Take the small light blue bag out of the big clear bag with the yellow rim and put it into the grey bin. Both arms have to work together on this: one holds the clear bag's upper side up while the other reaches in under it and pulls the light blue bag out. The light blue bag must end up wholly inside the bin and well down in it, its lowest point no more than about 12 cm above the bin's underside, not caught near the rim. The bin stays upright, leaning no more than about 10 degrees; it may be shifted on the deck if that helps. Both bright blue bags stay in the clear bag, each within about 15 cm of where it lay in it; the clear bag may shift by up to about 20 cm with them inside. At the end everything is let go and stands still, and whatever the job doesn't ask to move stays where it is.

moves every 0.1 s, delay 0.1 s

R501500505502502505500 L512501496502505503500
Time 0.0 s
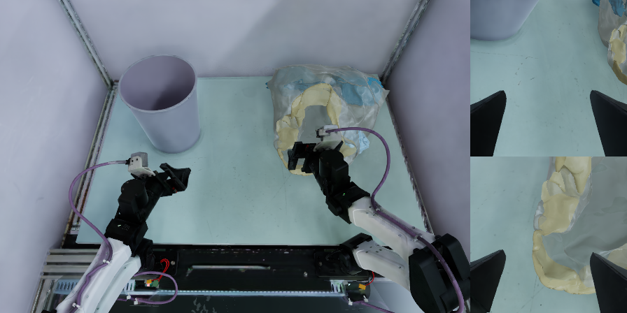C559 R543702376480528594597517516090 L444706360527522594584447488090

R503500510503505511500 L524502492504510505500
R504499515505508517500 L537503488506516509500
R505495520508510522500 L540502488509517511500
R503488518509508519500 L528497495509511508500
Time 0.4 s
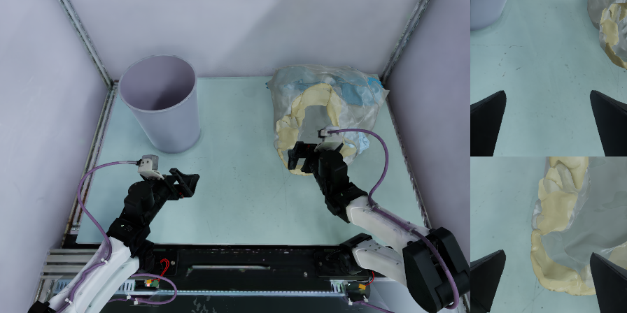C559 R544705377482529594597523512090 L453708356538524589584451477090

R503483519511509521500 L527494496511511508500
R503480521512510523500 L530491497513512507500
R504482518511508520500 L525489498512510506500
R506485518510510521500 L531490495513513506500
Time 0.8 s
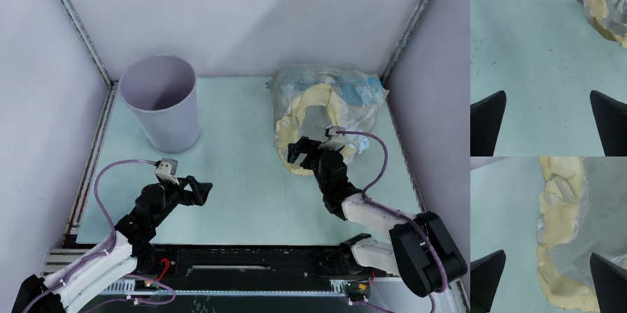C559 R544706382485522596592538506090 L464711352550525583584461461090

R507483519512511522500 L533488496514513506500
R506482517511510519500 L528486498513511503500
R508485518511510520500 L534486495513513504500
R510481518512512522500 L536483496514514504500
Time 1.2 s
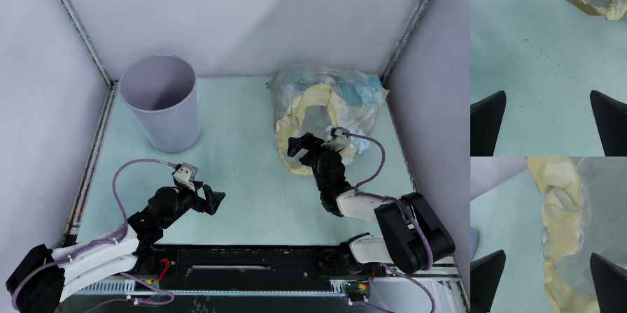C559 R544706386489517598586551501090 L473714349559527576580470448090

R509482516511510519500 L532478499514512501500
R509483517511511520500 L538475498515514501500
R510481518512512522500 L542472499515515500500
R509481517511510519500 L539468500514513498500
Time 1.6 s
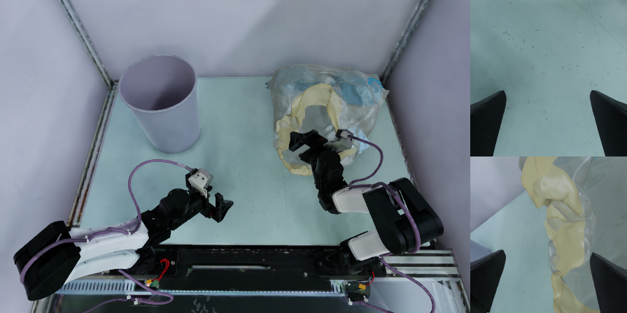C559 R545706390495511599576565496090 L481719345567532568574481436090

R509481519511511521495 L544470497514516499500
R509475521513512523495 L545473495514517500500
R508474520513511520500 L540476495512515500500
R508475522513511521500 L541478493511516500500
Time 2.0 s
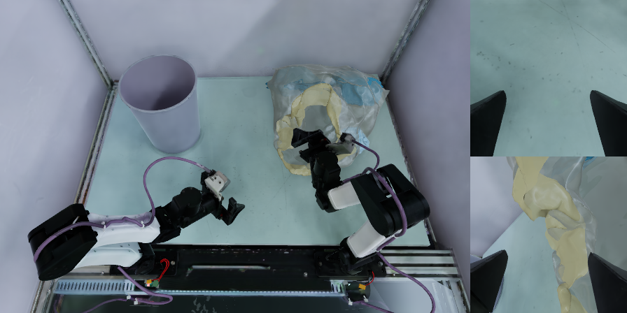C559 R547708393502509600565575492086 L490717344573531561566489426090

R508473522514512522500 L538477495511515499500
R507475521513510520500 L534478496510513498500
R508477522513511521500 L525479498508509497500
R508478522513512523500 L516478500507506495500
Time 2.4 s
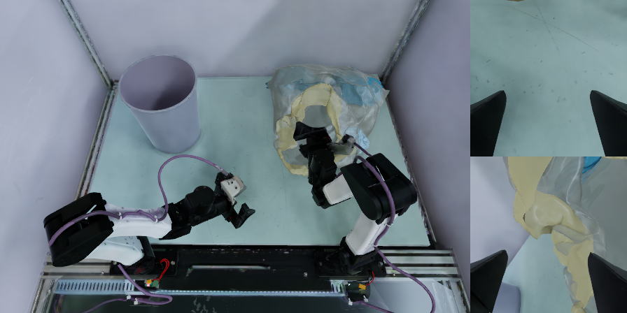C559 R548707398511504599550586491086 L499718341579533551555498416090

R508479519512510519500 L512478502505503494500
R507480518511510519500 L512478503505503494500
R508481515511509517500 L512478503505502494500
R506481516511509517500 L512478503504502494500
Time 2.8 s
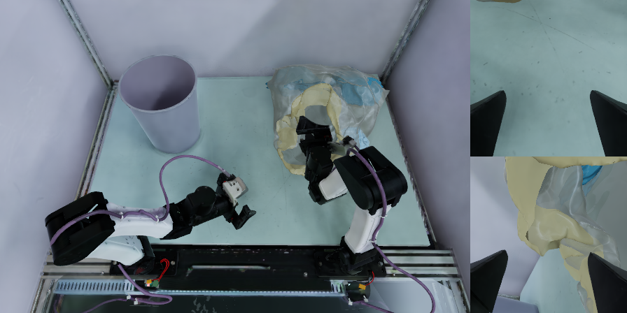C559 R550706402518502598537593492086 L500718340580534550553499415090

R506484514509508515500 L511480503504502494500
R505485513508507514500 L507486502503501496500
R505485513508507514500 L503493500
R504488514508507514500 L500498500
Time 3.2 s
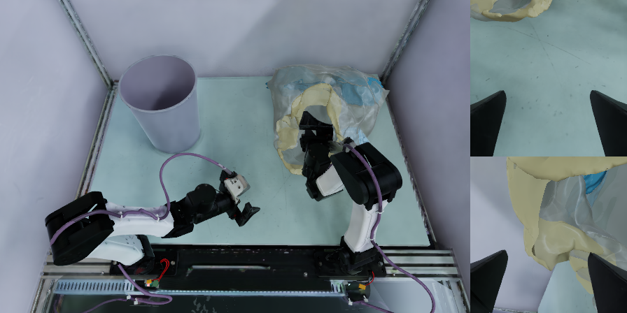C559 R551704406525499597523597495086 L503713341582528549551500414090

R504490513507506512500
R503490509506505509500
R501488506505503506500
R501488505505503504500
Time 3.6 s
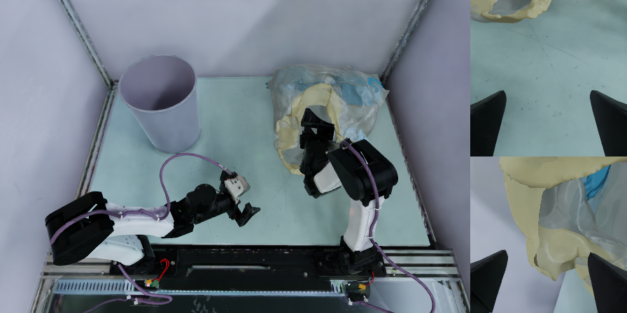C559 R552705408529500596515599496086 L503713341583527549551500414090

R500489505504502503500
R499488505504502502500
R498490504504501502500
R498494502
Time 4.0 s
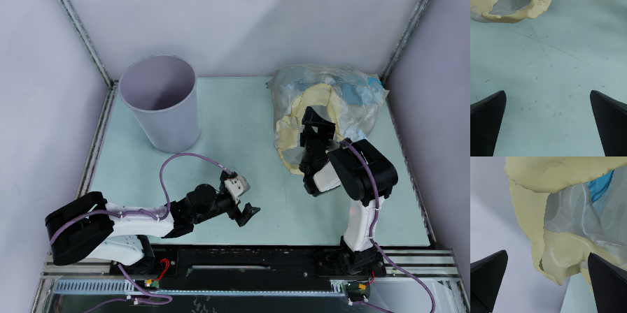C559 R553703409532498595512599498086 L503713341583527549551500414090

R498498501
hold
hold
hold
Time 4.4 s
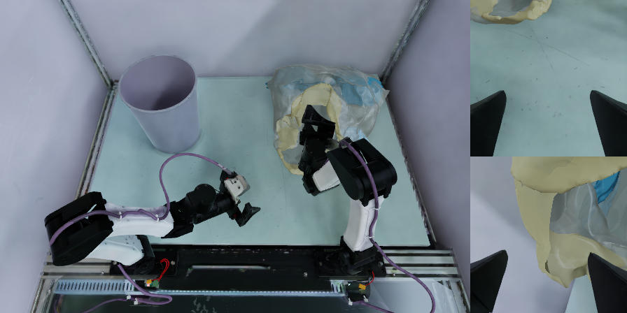C559 R552702409532496595511599500086 L503712341583527549551500414090

hold
R502499511
R505498521499499500500
R508498532499499499480
R513502536497498499479
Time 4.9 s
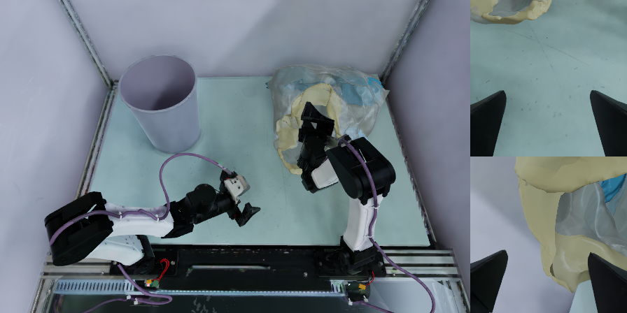C559 R552699413532494595510599503083 L503712341583527549551500414090

R513508534496498498460
R510512529494497498463
R505512518494497498460
R502511510495497498462
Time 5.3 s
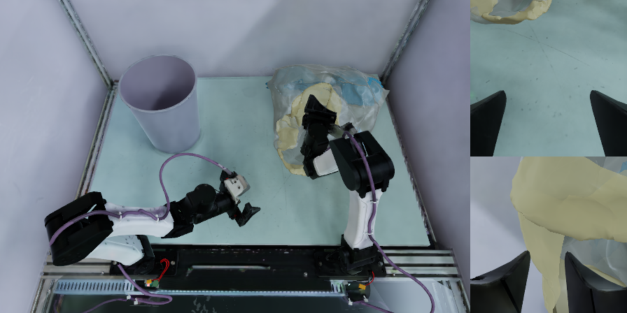C559 R556698422533493594510599504038 L503712341583527549551500414090

R501510504496498499473
R502509502496498499489
R503518501493499498495
R503519500493499499500
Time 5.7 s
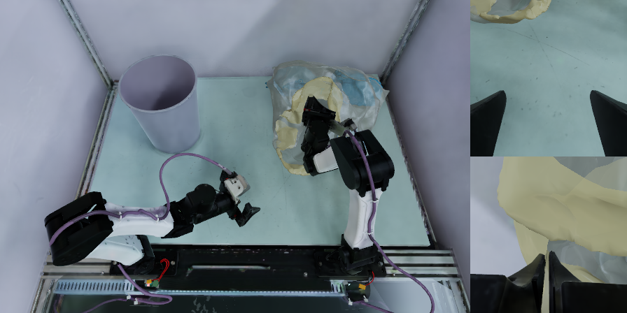C559 R555696424531491595510599506005 L503712341583527549551500414090

R503519500493499499500
R503520503489500496496
R504520505484501494496
R503506510482502491496
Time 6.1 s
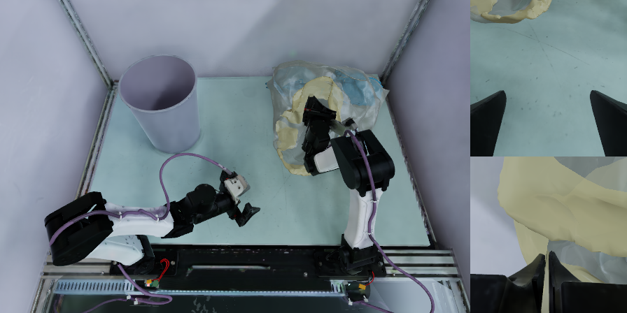C559 R555696425531491595511599506005 L503712341583527549551500414090

R502494514479503489496
R497488512477503491496
R493488507476503493497
R488492501475502496498
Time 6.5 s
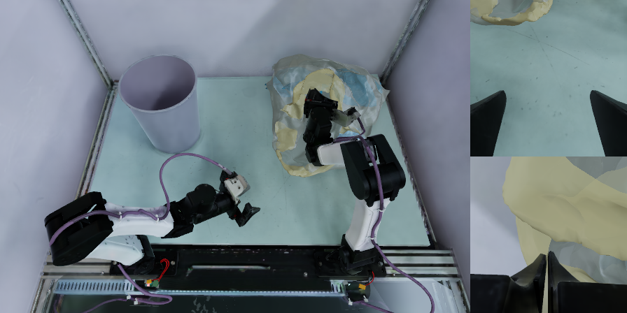C559 R555688428532499595515599496003 L503712341583527549551500414090

R485495495475502498498
R480495490476501499498
R478495486476500499498
R478495485476500499498
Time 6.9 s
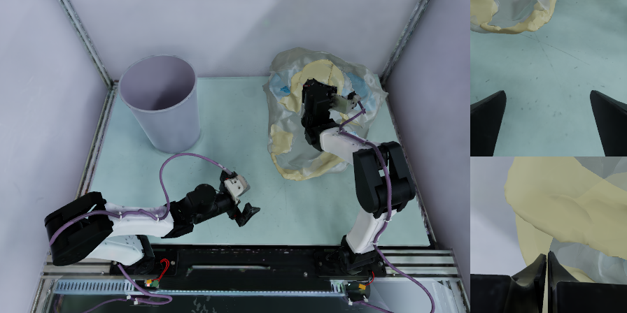C559 R553681430533512594514597482002 L503712341583527549551500414090

R479495484476500499498
R479497484477500499498 L513500507
R480499483477499499498 L526500515
R484505484480499498498 L529502516
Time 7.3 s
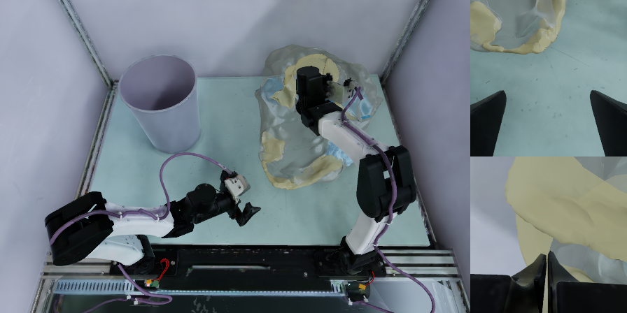C559 R546672429532529590511593466002 L505712342583527549551500414090

R486508487481499498498 L532505517
R487510490482499498498 L533503518
R485509492482499498498 L539500522
R484507492482498498498 L542500524
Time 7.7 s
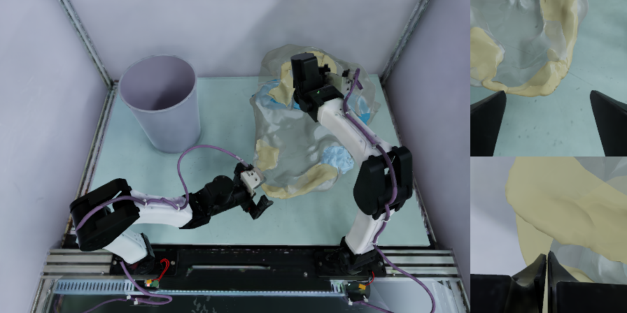C559 R543668428532538587509590457002 L513713346582529549551500414090

R483507493482498498498 L541501523
R483507493483497498498 L540503523
R484507495484497497498 L540504523
R485507495486496497498 L538506522
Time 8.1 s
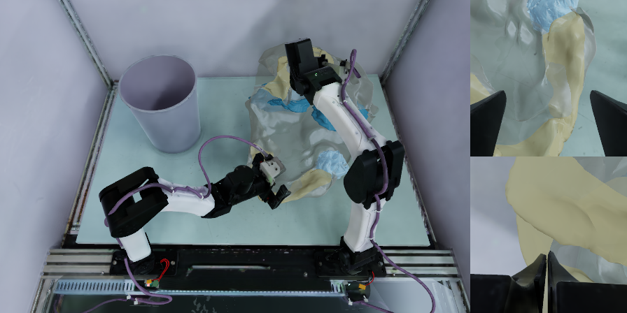C559 R540664430533548581505585448002 L528712355583527549551500414090

R486506496488495497498 L532509519
R487507495490495497498 L524513515
R488505496492495497498 L518515512498500503500
R489504497494495497498 L514516510497500503500
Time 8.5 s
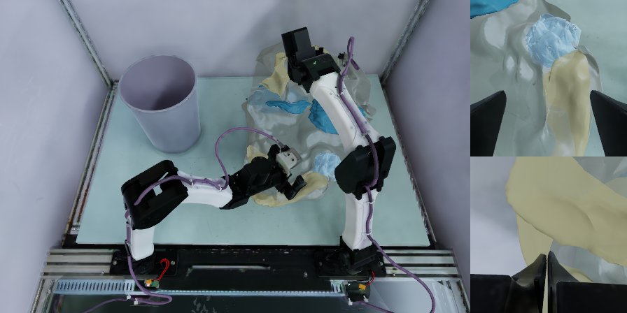C559 R538662431532553578504582443002 L540710361583524550551500414090

R489503499496496497498 L512516509498500503500
R490503499497496497498 L509516507498500503500
R490502500498496497498 L507516506498500503500
R490501500498496498498 L506516506498500503500
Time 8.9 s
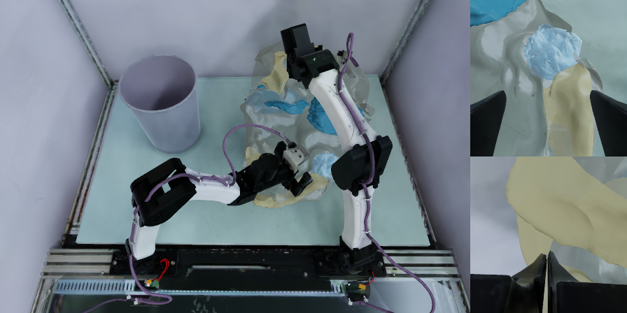C559 R538661432531555578504581441002 L544710363583524550551500414090

R490500501499496498498 L506515506498500503500
R490499501500496498498 L506515506498500503500
R491498501500496498498 L505516505498500503500
R491498501500496498498 L503516504498500503500
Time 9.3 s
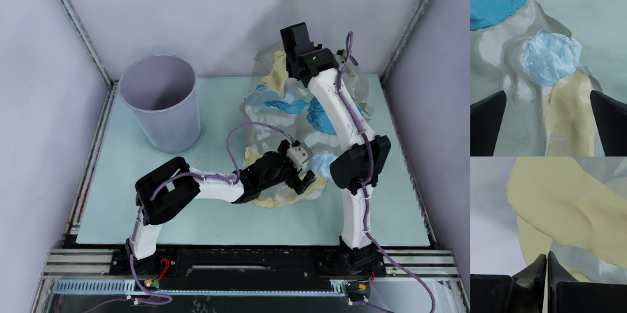C559 R537661432531555578504581441002 L547710365583524550551500414090

R491498501500496498498 L500516503498500503500
R491498501500496498498 L499516502498500503500
R491498501500496498498 L498515502498500503500
R491499501500496498498 L498515502498500503500
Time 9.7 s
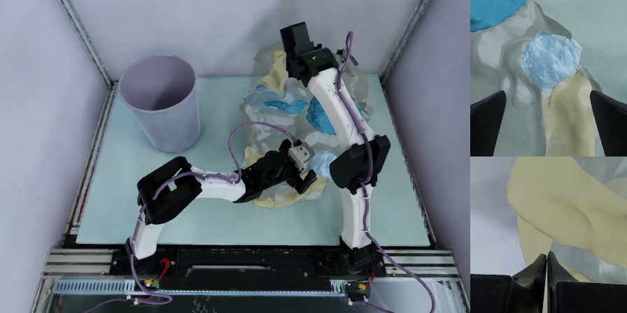C559 R537661432530555578504581441002 L547711365583524550551501414090

R492499500500497498498 L498515502498500503500
R493499499500497498498 L499513502498500503500
R494499499500498498498 L499509501
R497499500 L500503500
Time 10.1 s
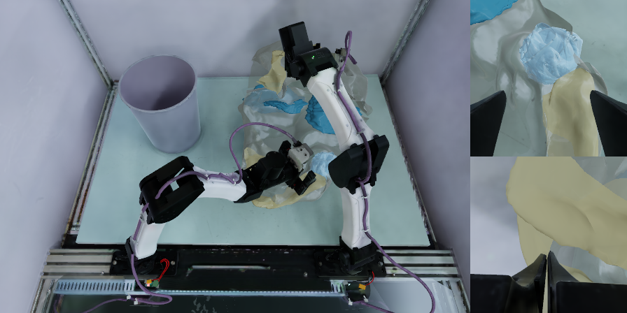C559 R535661432529555578505581441002 L547714366582527550551501414090

hold
R503500500 L501498500
R504500499 L501498500
R504500499 L500498500
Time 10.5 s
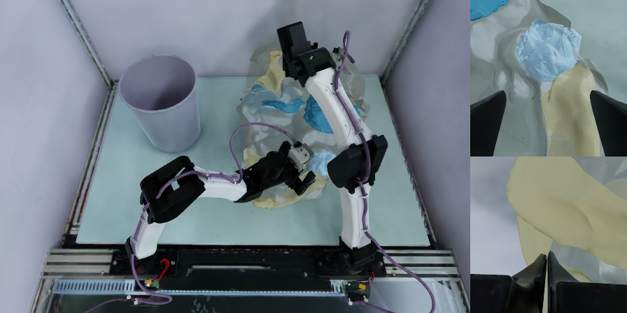C559 R534661433528555579507581441002 L547715366582528549551500414090

R504500499
R504500499
R503500499
R503500499
R503500499
R503500499 L506503501497498503500
R503500499 L513507503495495507500
R503500499 L519512504492493510500
R503500499 L520520503490491514500
R503500499 L517530499488490517500
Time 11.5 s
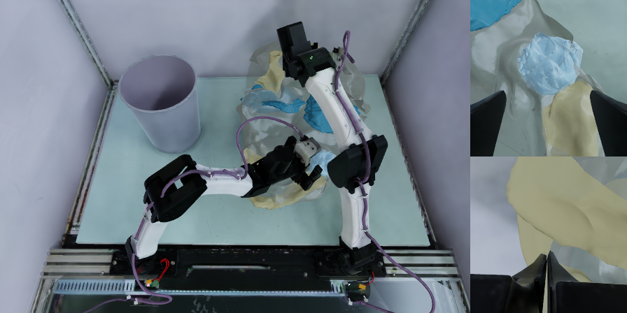C559 R534661433528555579507581441002 L552712369580531551554499416090

R503500499 L515535497488490519500
R503500499 L514539500488490519500
R503501500 L513542504489489519500
R502501500 L511544508491491516500
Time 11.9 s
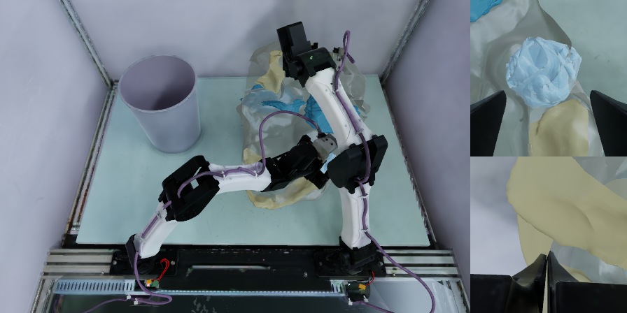C559 R534661433528555579507581441002 L561717371573544553560498420090

R502500500 L507545509492492514500
R502501500 L501538504494495511500
R502501499 L501530505496496509500
R502500500 L503522505498497506500
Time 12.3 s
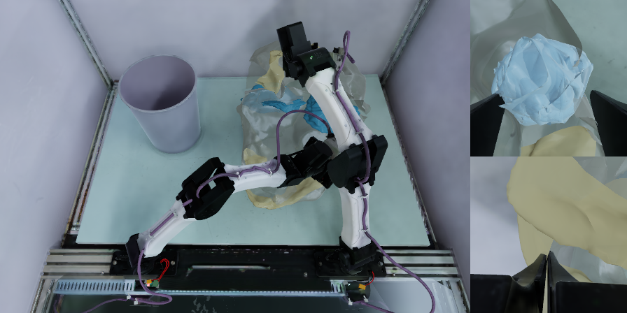C559 R534661433528555579507581441002 L565727374565555553564498423090

L507516508499497504500
L504514507500497504500
L501515506500497504500
L499514506500497504500
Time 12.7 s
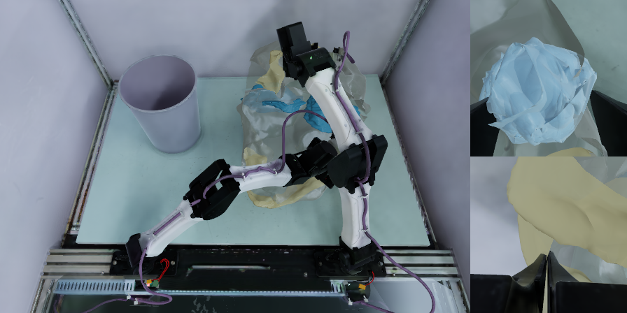C559 R534661433529555579507581441002 L568730375564557552564498423090

L500513508500497503500
L501512509500497503500
L501512509500497503500
L500513509500498503500
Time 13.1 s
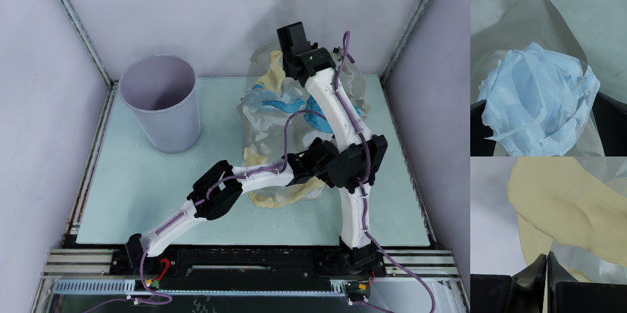C559 R534661433529555579507581441002 L570732377563557553565499424090

L498512506500498503460
L496511503500498503460
L496508502500498503460
L497507501500499503460
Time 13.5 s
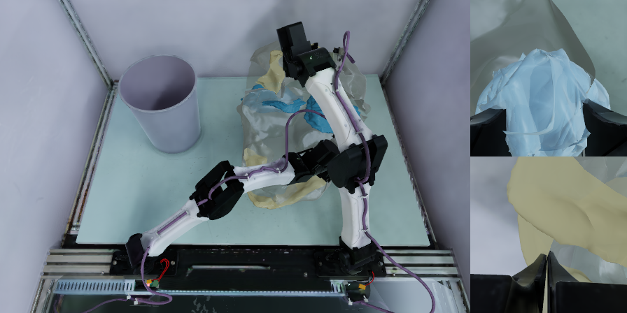C559 R534661433529555579507581441002 L571733378563557553565499424052

L497506501500499503460
L497507501500498503460
L497507501500499503460
L496507501
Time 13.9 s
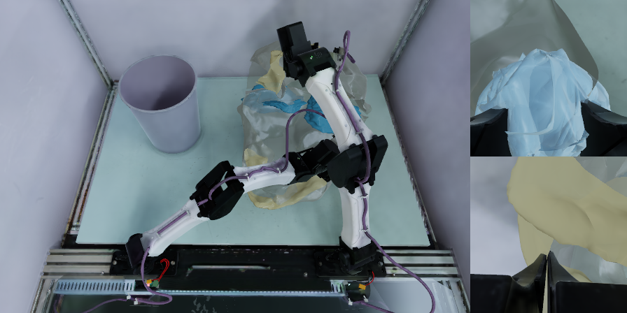C559 R535661433529555578507581441002 L571733378562558553565499424049

L496507500
L497506499
L497506499
L497506499
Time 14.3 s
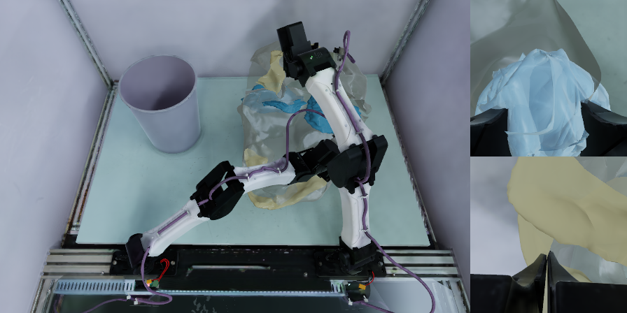C559 R535661432529555578507581441002 L571733379562558554566500425049

L498506499
L498505499
L498505499
L499504498
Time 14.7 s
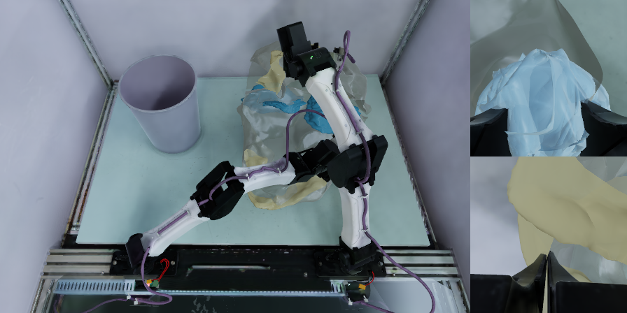C559 R535661432529555578507580441002 L570734379561558554566500425049

L499504499
L499503499
L499503499
L499503499
L499503499
L499503499
L499503499
L499503499
L499502499
L499503499
L499502499
L495490497501503499490
L490477496502505497490
L484464494504507495490
L479451494504509495490
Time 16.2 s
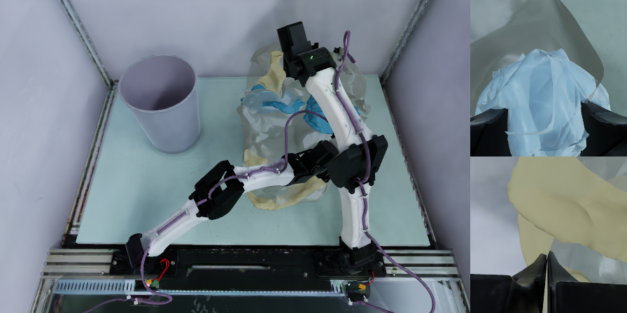C559 R535661432529555578507580441002 L569734378562557553565500424049

L476444492505509493490
L475438492506509490490
L479433492507507487490
L481428492508507485490
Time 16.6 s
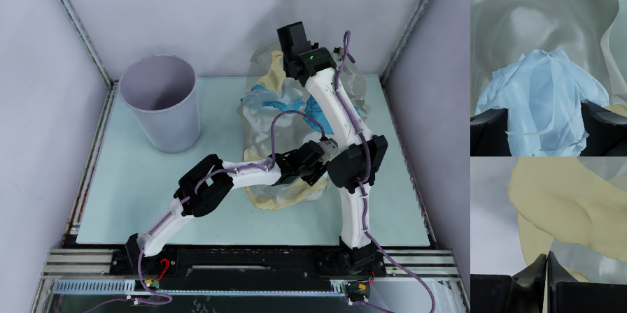C559 R535661432529555578507580441002 L556733374562563547560502420049

L483424492509506482490
L494427497509505482490
L493427498509504481490
L504432503509503481490
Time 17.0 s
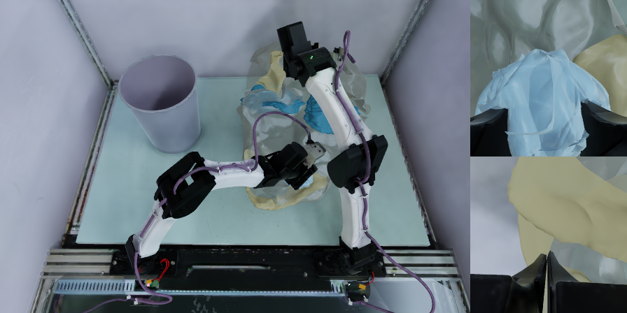C559 R535661432529555578507580441002 L545730369563564544556502417049

L491436499508503483490
L486432499509502483490
L478428497509502483490
L489429501509502483490
